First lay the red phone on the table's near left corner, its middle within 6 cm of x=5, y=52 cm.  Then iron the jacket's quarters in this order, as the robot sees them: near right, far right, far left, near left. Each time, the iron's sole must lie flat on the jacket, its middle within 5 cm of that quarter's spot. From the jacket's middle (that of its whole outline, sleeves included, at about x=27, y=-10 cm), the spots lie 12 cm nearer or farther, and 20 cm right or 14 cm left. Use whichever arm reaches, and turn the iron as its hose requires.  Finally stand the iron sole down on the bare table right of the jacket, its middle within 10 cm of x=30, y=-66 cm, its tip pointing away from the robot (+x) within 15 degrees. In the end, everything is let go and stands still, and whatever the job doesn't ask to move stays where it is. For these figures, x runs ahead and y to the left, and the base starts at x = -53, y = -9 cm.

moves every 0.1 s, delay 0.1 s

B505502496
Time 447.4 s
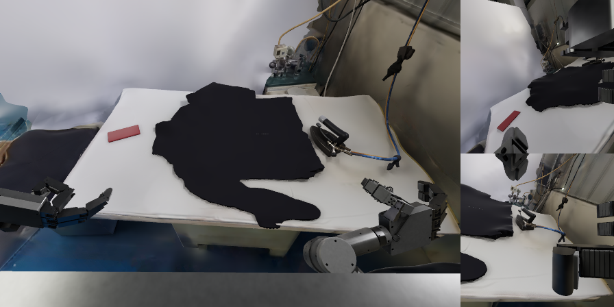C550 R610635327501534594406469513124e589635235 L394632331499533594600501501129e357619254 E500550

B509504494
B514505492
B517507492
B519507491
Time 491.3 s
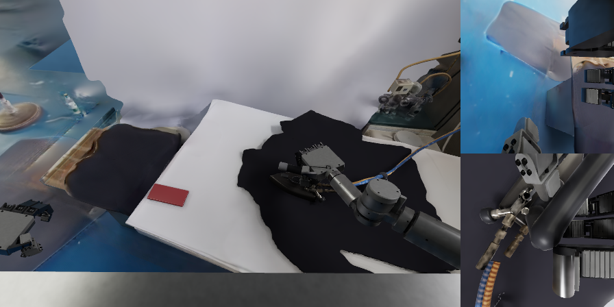C550 R574674369500600501475501403021e631619266 L345678315488599493459502591086e391628212 E500550

R495501486499497500490
R495502486499497500490
R495502485
R495501485500497500490
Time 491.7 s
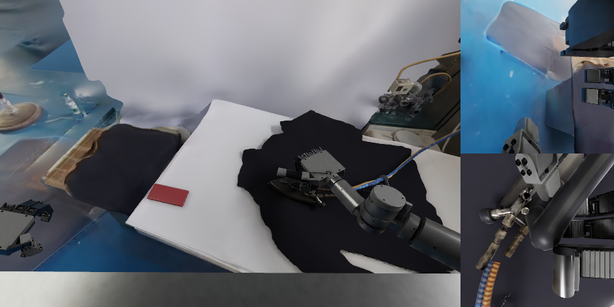C550 R572674363501600500478500402021e634619264 L345678315488599493459502591086e391628212 E500550

R495501486500497501490
R495501486500497501490
R495501485500497500490
R495501485
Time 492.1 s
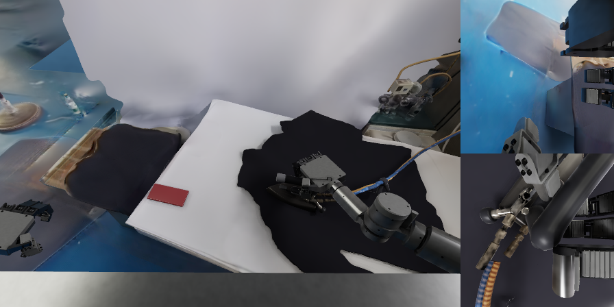C550 R570674358500600501482501402021e636620260 L345678315488599493459502591086e391628212 E500550

R495501485499497500490
R495501485499497501490
R495501485500497500490
R496501486500497500490
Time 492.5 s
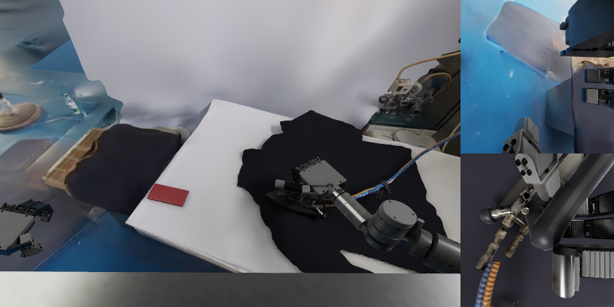C550 R568674352500600500486500401021e638620257 L345678315488599493459502591086e391628212 E500550

R497501492
R498495497
R499489499
R500486499
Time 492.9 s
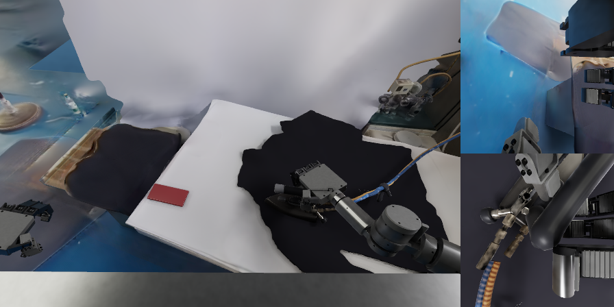C550 R567674348500600499488500401021e639619255 L345678315488599493459502591086e391628212 E500550

R499486500
R499486500
R499486499
R500486500
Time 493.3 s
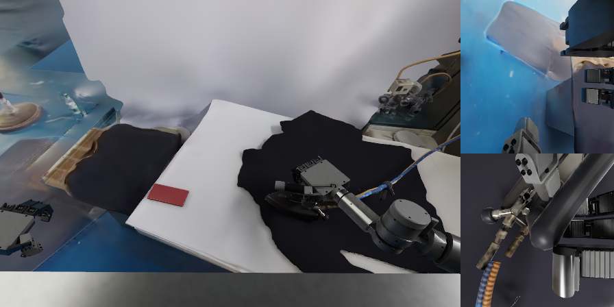C550 R567668348500600499488499401021e642617258 L345678315488599493459502591086e391628212 E500550

R500486500
R499492500
R499498499
hold
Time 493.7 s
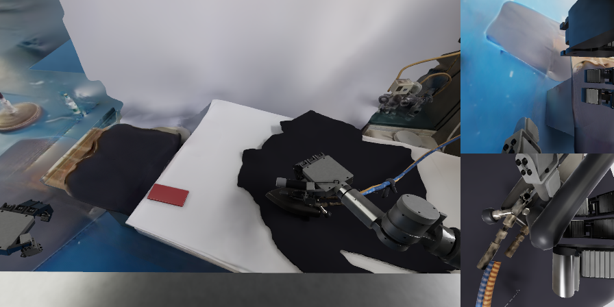C550 R567663348500600499488499401021e644614260 L345678315488599493459502591086e391628212 E500550

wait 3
R505501504500501499490e500500501
R521503517501505498490e501499501
R545505532502511496490e502497501
R570506544504516493490e503496502
